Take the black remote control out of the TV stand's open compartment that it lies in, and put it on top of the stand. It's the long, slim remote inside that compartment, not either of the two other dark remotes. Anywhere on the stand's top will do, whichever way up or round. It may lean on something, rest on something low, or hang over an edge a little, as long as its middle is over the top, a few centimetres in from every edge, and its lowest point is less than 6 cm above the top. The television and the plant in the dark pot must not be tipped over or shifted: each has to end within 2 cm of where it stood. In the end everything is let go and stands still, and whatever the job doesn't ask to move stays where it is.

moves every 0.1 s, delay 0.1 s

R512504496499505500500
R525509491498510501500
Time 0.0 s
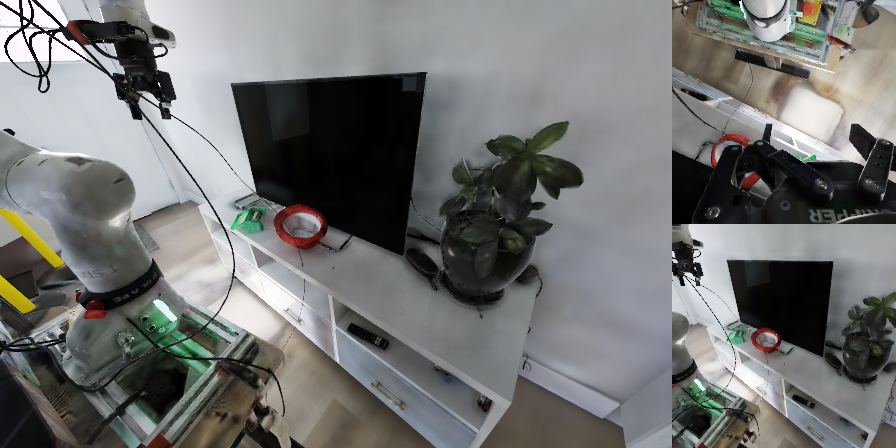C534 R381525410491598480403496524087e369462306

R544516484496519502500
R559521478495525503500
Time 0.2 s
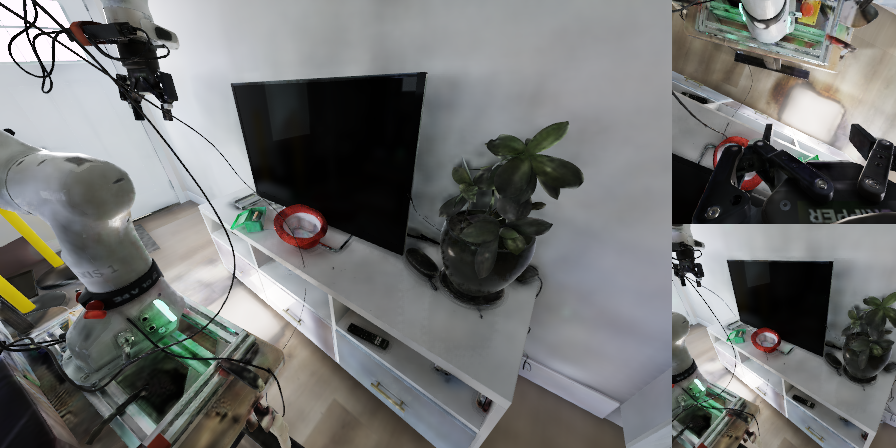C534 R385526409489597480405495530087e369462306

R570525473494530504500
R575528471493534506500
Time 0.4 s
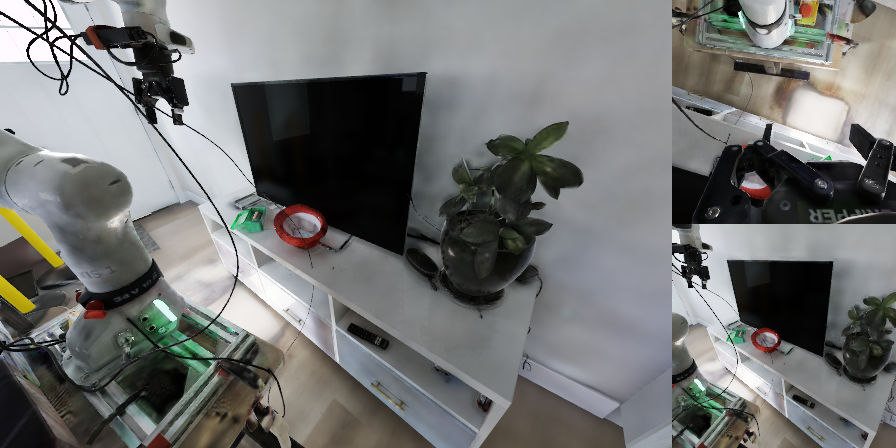C534 R395529405484596478410494543087e368461307

R577531470493535507500
R577533471494536508500
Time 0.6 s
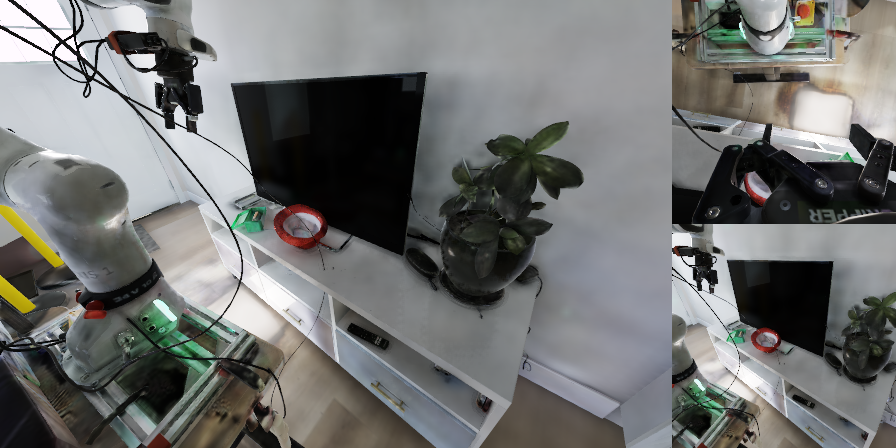C534 R406533400476595479419492558087e368460309

R577535472494535509500
R576536472494534509500
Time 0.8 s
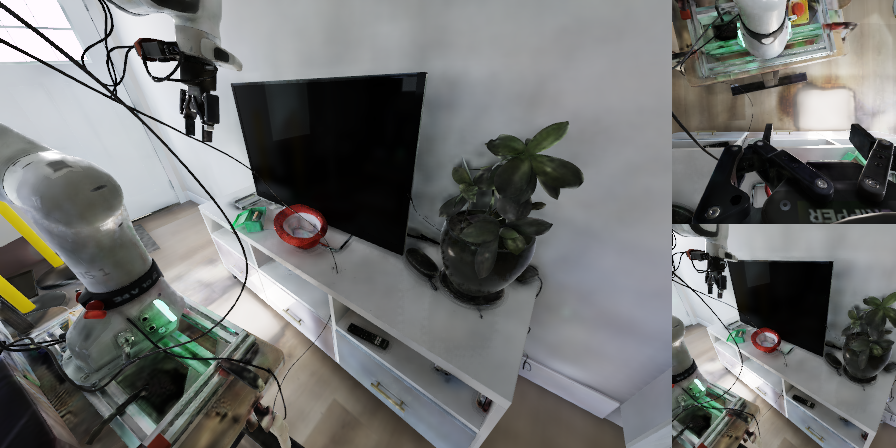C534 R417538395468593482431490572087e370459313

R576537471494532510500
R577537471494530510500
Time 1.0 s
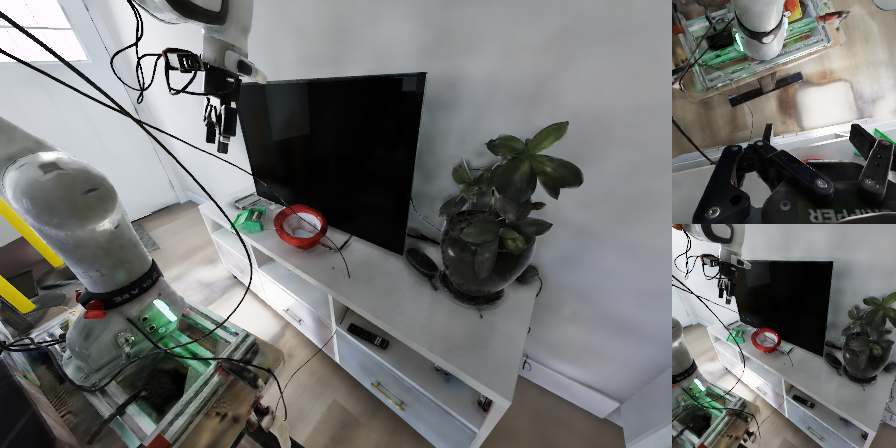C534 R428544391460590486445488582087e373457318

R578537472497530510500
R579538472500530511500
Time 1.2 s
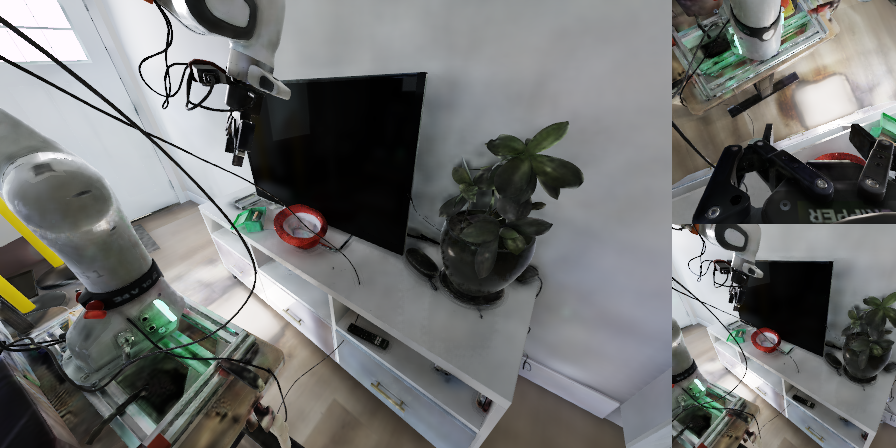C534 R438550386453588491459487590087e378455324

R578540473506531512500
R576541474511532513500
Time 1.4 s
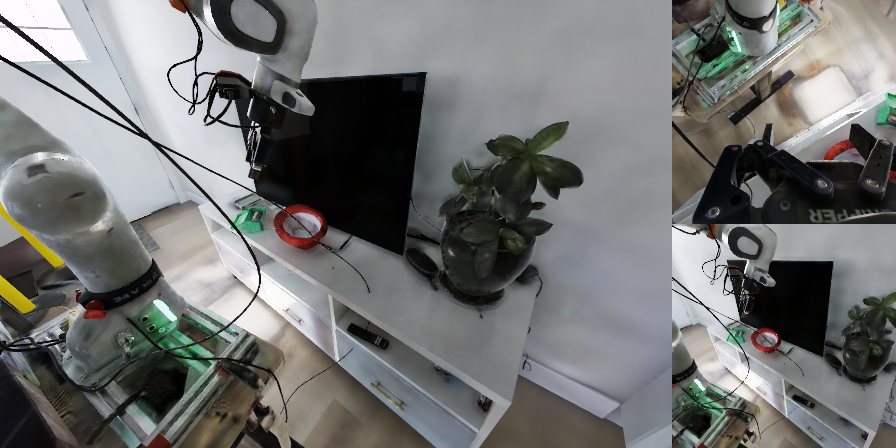C534 R449556381448586500474484595087e385455329

R576544473516533511500
R576546472518533509500
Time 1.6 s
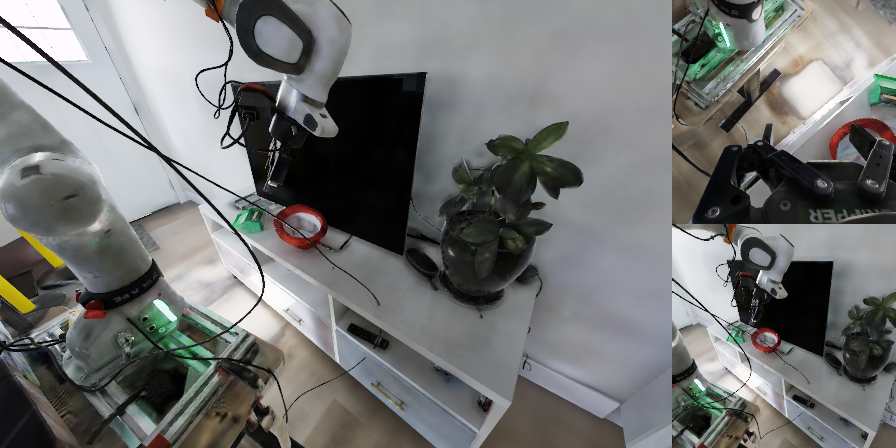C534 R459562376444581516492476597087e394455334

R575549471520533506500
R574552469520533504500
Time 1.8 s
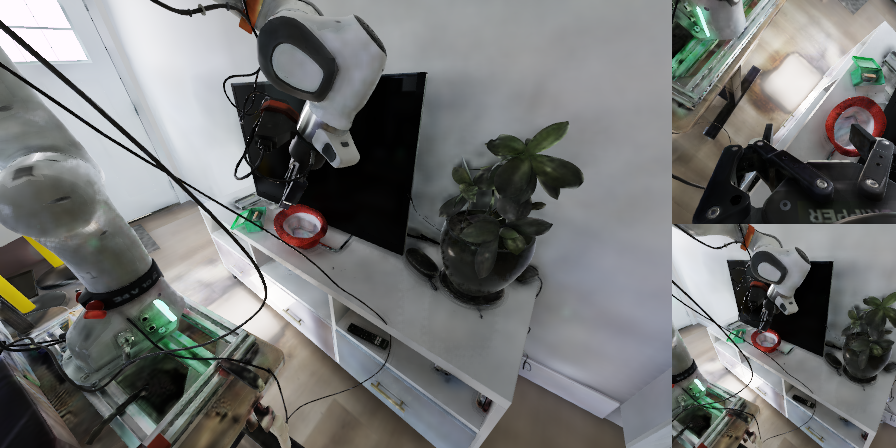C534 R469568372446576535511466593087e403457339

R572556468519532501500
R570560466518531499500
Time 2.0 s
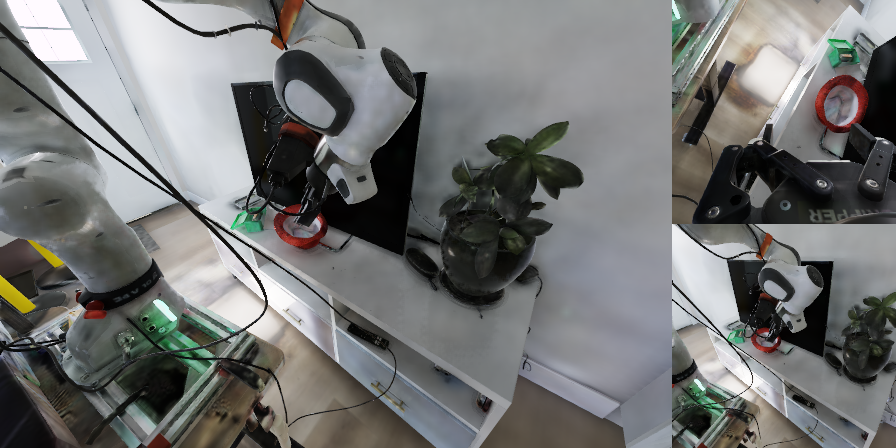C534 R479575367452571552528456585087e412460342

R566564464516530497500
R562567462514530496500
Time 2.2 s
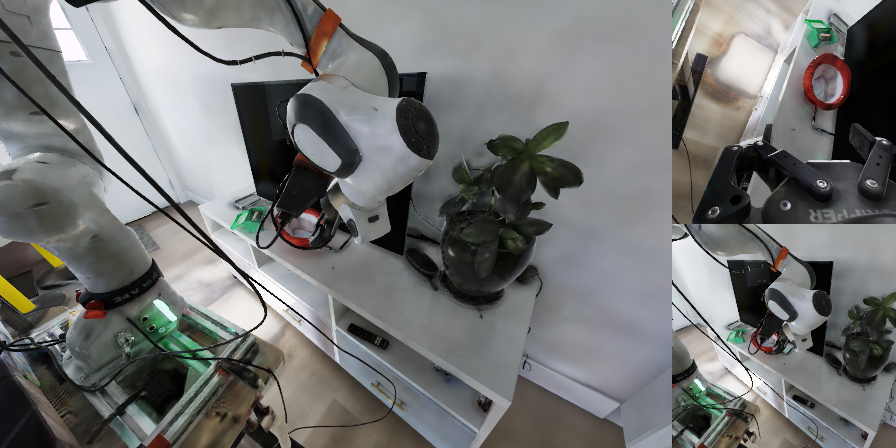C534 R488584363463566565541448575087e423465345

R557570461511529494500
R552573460509528493500
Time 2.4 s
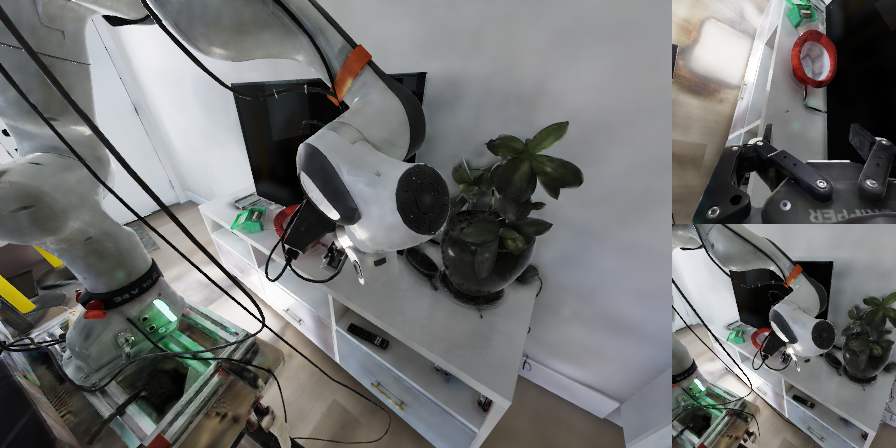C534 R495594357476562575551443564087e432471345

R545575461505526492500
R540577462503525492500
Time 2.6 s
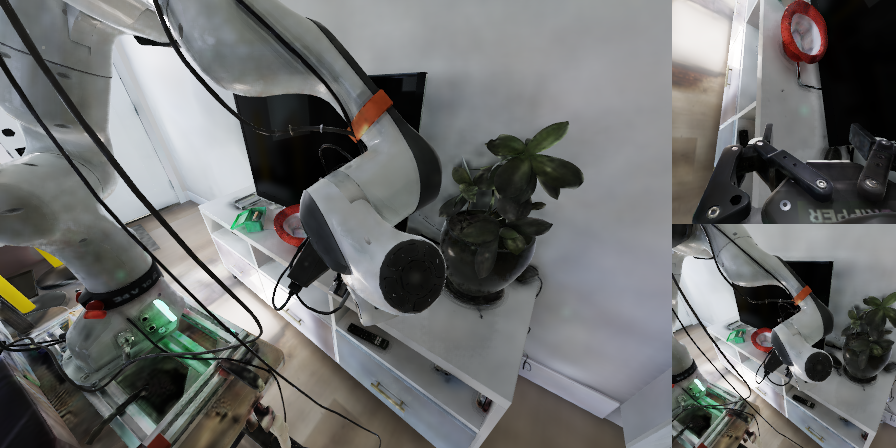C534 R502605350489560579558439554087e440478344

R536578462499522491500
R534579462497521490500
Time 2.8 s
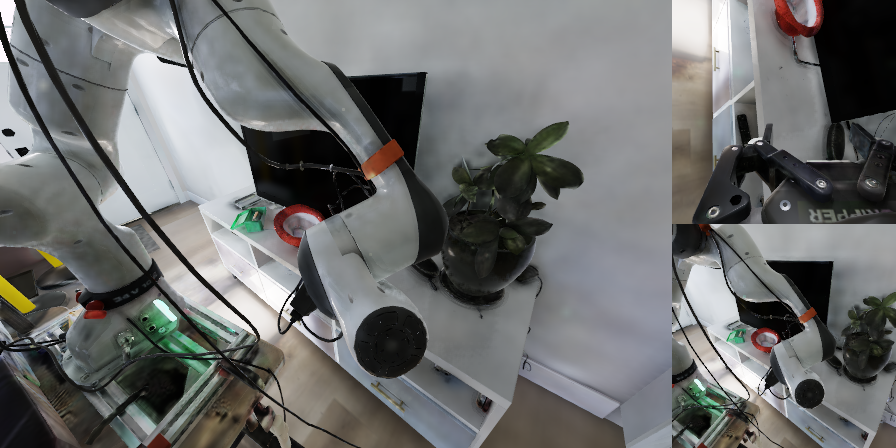C534 R506616345502560580562436546087e446485342

R533579462493517490500
R532580462491515490500
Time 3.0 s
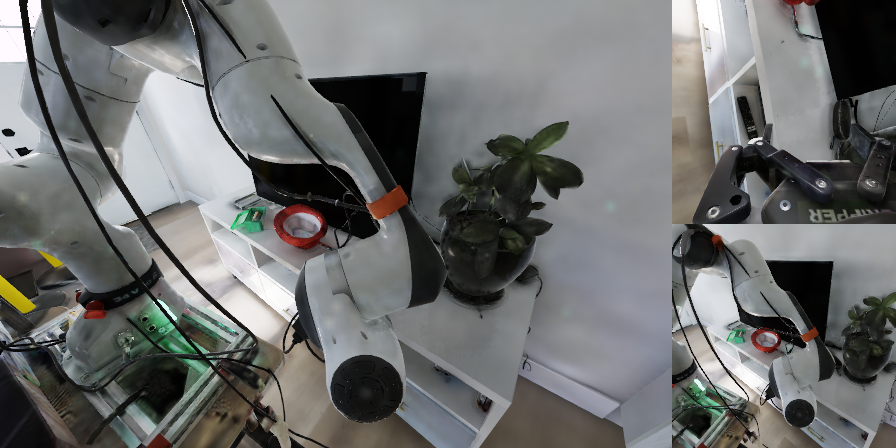C534 R510628339513562578563435542087e451492340

R528583466488510491500
R525586471487507491500
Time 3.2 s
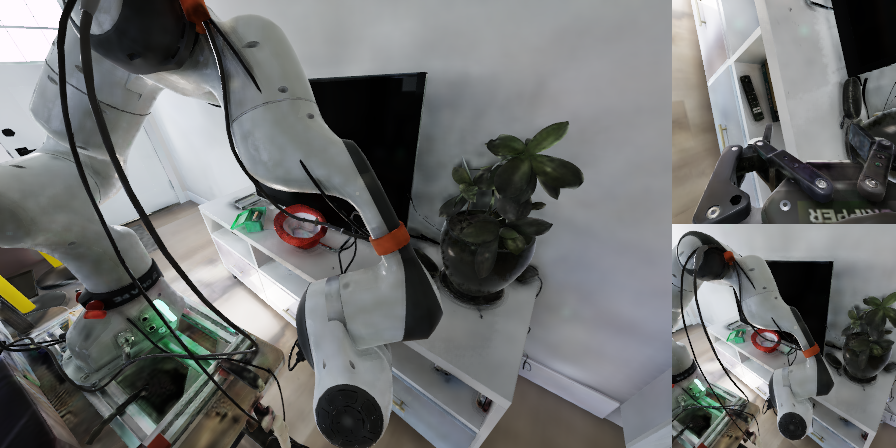C534 R514639334520565573563434541087e455499339

R517590481485501492500
R510593489485497494500
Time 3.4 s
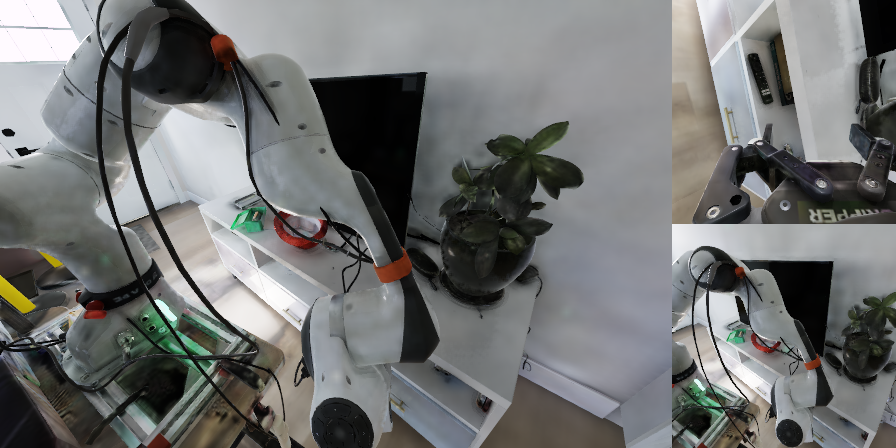C534 R516652330524570568562435545087e459507339

R502592500485493495500
R496590508485490497500
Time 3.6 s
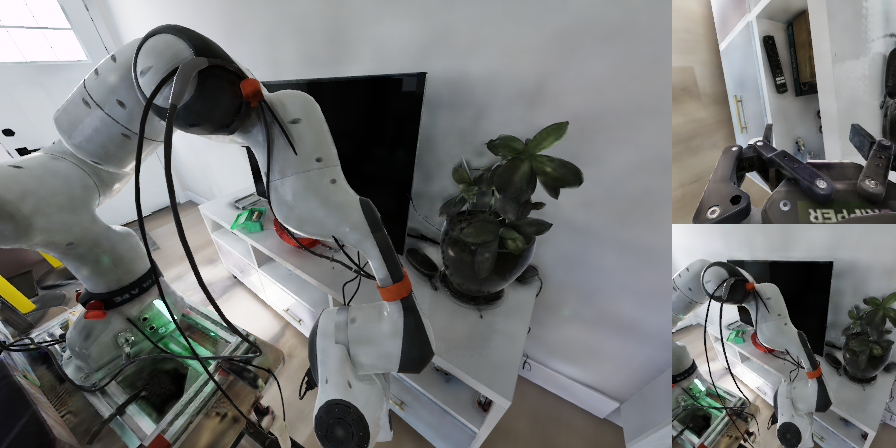C534 R515665330524574563559438551087e461515340

R491581514486487499500
R489572518487485500500
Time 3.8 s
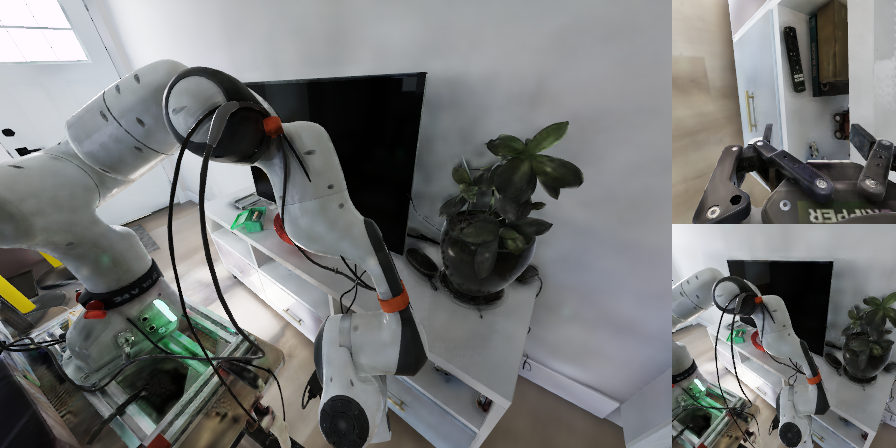C534 R513677332520578559556441558087e463524342

R491558518489485501500
R493548516491486501500
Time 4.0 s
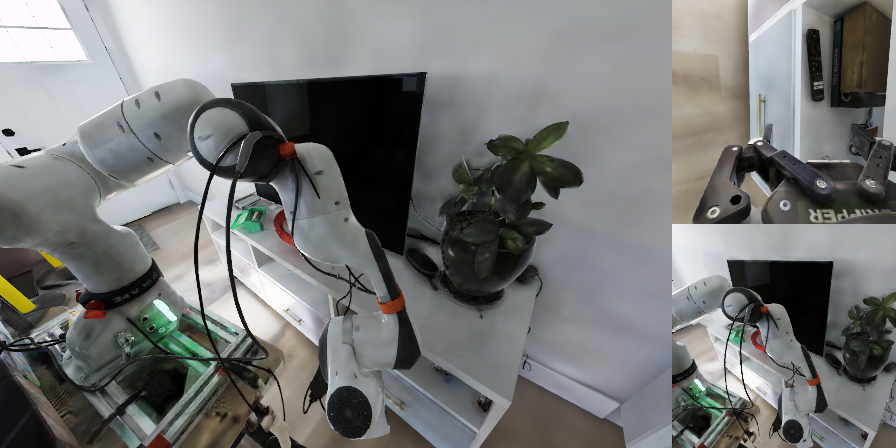C534 R510686335515581557552445566087e463530345

R497531508494491500500
R500518501496494499500
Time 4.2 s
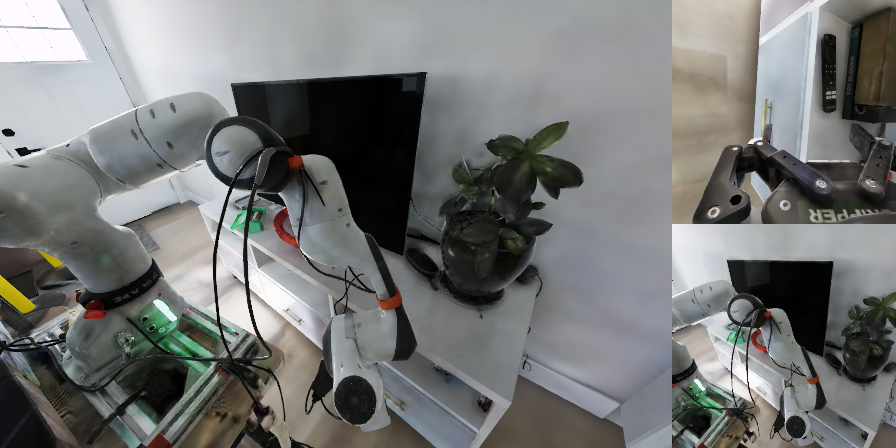C534 R509692339511583555548448570087e463535348

R501508496498497499500
R502503494
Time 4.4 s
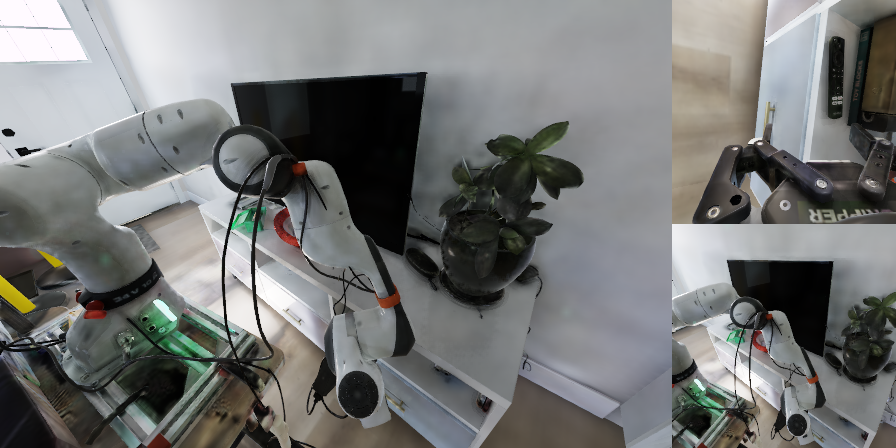C534 R509694339510584554547448571087e463537349

R502501494
R502501493
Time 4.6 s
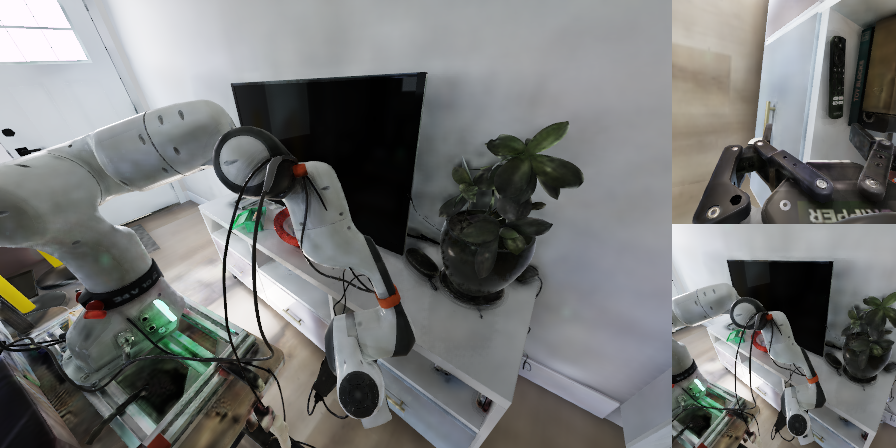C534 R509694339510584554547448572087e463537349

R501501495
R500501497
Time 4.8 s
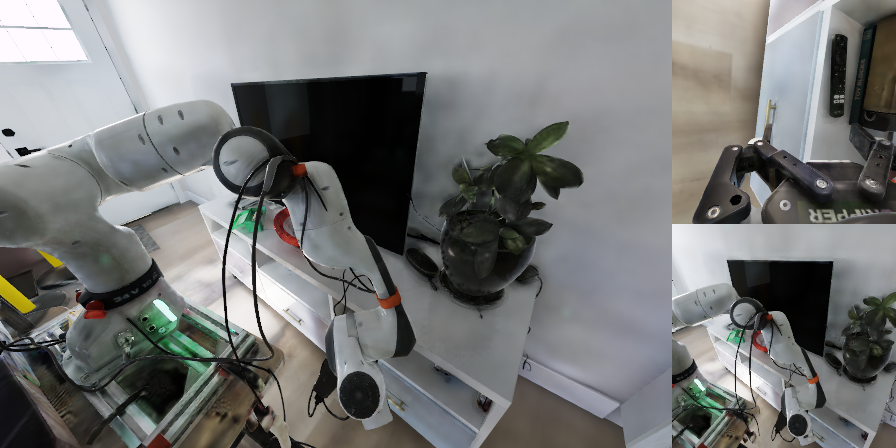C534 R510694338510584553546449572087e463537349

hold
R499501502
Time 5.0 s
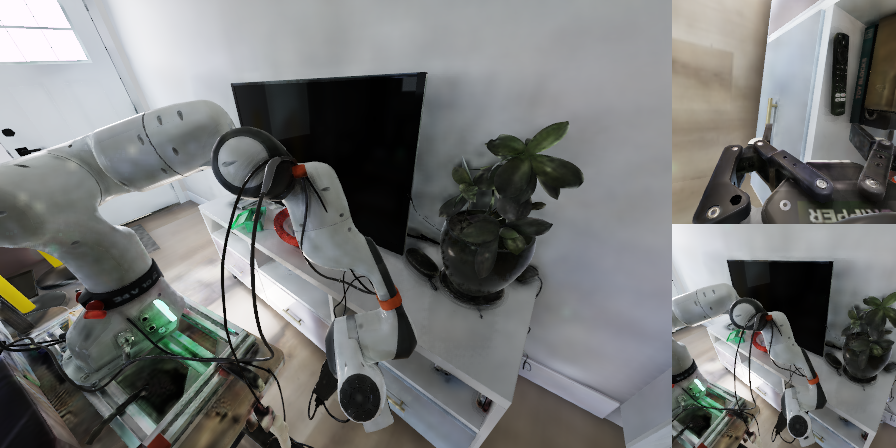C534 R510694337510584553546449572087e463537348

R499501503
R500501503
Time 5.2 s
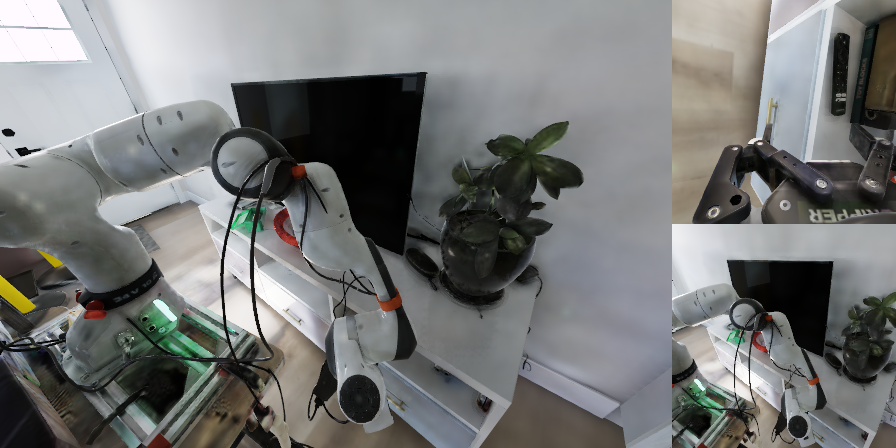C534 R509694337510584553546448572087e463537348

hold
hold
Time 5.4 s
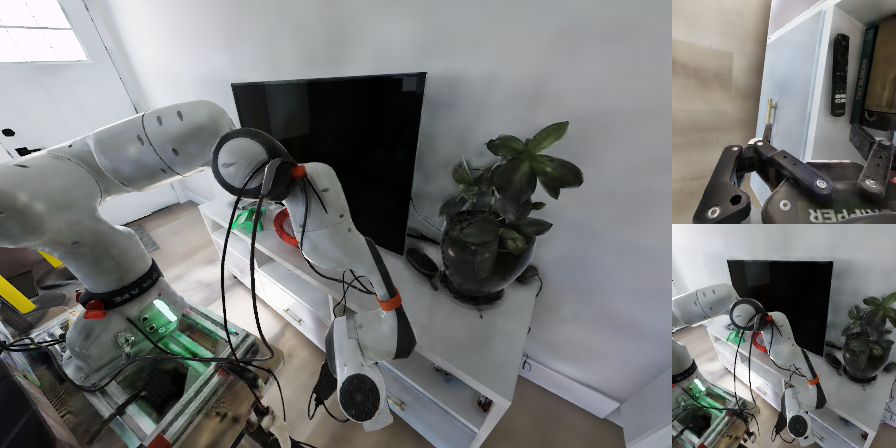C534 R509694338510584553546448572087e463537348

hold
hold
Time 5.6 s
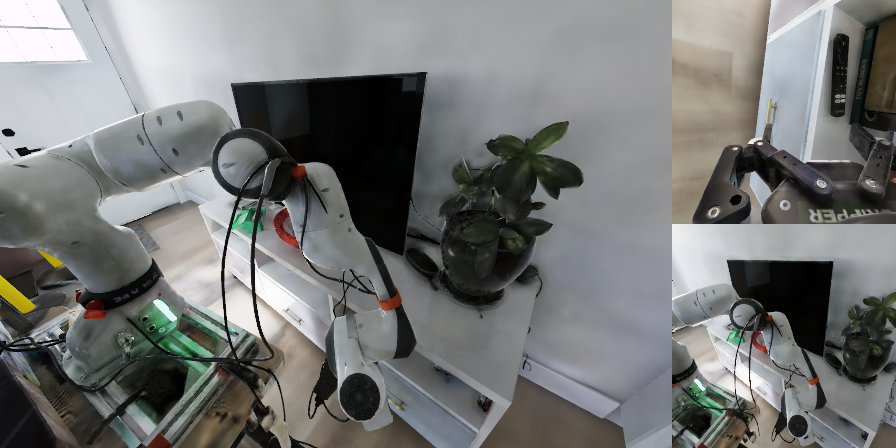C534 R509694338510584553546448572087e463537348

R508503504493493491460
R515507509487486482460
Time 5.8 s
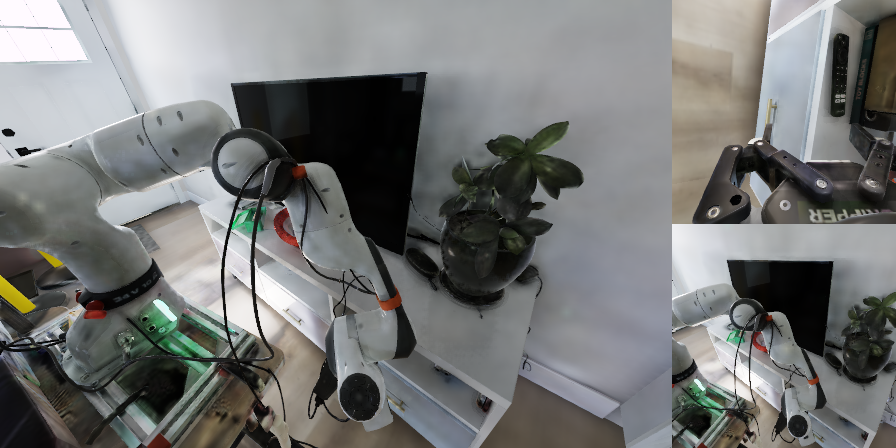C534 R510694337510585552544449574084e463537348

R522509516483479474460
R523510521482475471460
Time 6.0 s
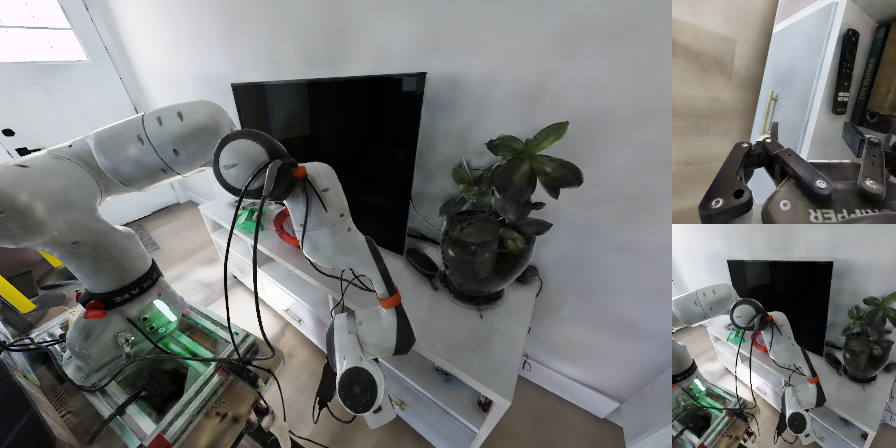C534 R513696338517586547530450581066e463538350

R523510522482472470460
R522511520483471469469
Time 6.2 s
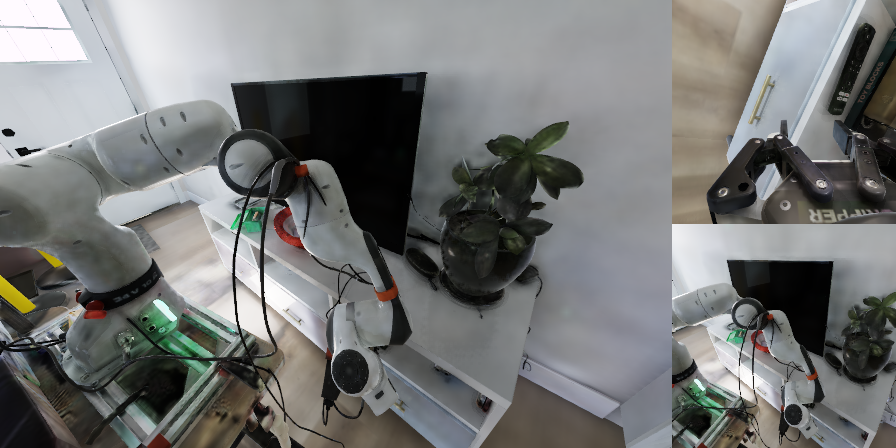C534 R517697342524587543511454588047e462538354

R522511518484470469478
R522512516486469468488
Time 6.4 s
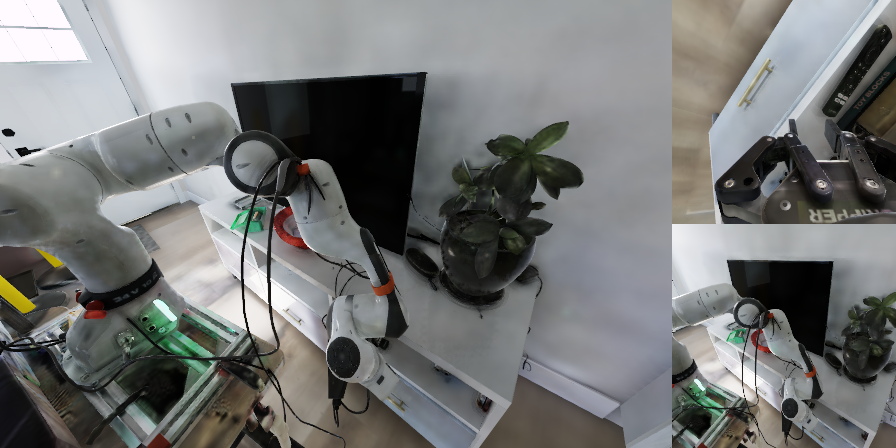C534 R519698346531586541490460591029e462540357

R521511517488468468500
R522509519490467468500
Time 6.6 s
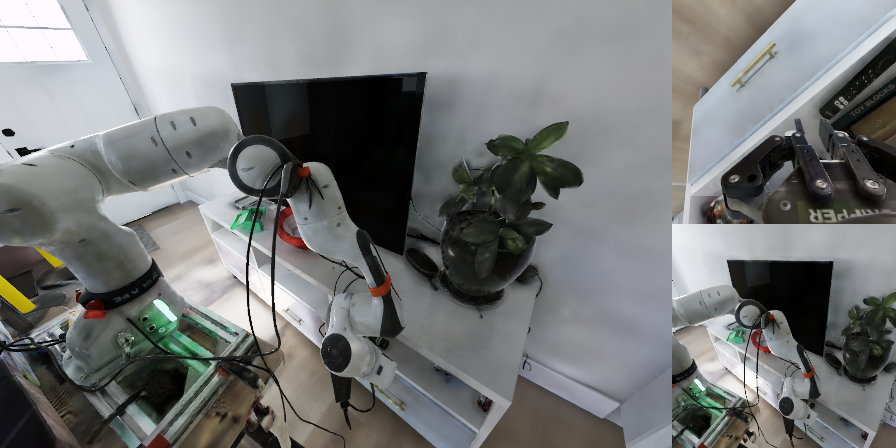C534 R522700349537583541471469590026e461543359

R520508523493466467500
R518506527495465467500
